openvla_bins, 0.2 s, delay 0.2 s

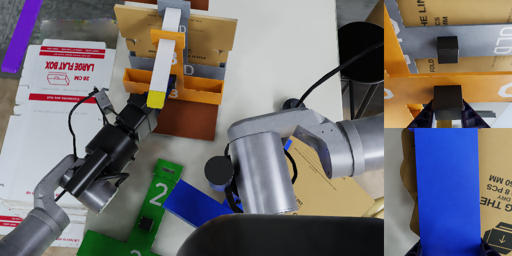R 109 119 748, 11 19 98, 84 50 -19, 54. L -50 -98 842, 55 -77 33, 1 -39 -92, 26. Camera 891, 0 -36 -93

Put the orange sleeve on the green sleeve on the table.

130 121 122 131 107 129 86 124 149 120 128 128 128 22
